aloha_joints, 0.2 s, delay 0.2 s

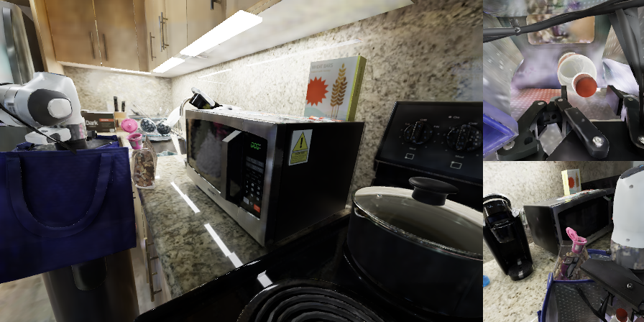R joints -15 11 52 -140 -16 151 157, 392 317 24, 5 6 -100, 96 -29 3, 55. Camera 311 -464 316, 71 65 -28, 69 -73 5
[-0.262, 0.188, 0.911, -2.449, -0.280, 2.635, 2.748, 0.62]

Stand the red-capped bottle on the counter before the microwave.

[-0.129, 0.227, 0.781, -2.423, -0.299, 2.652, 2.764, 0.62]
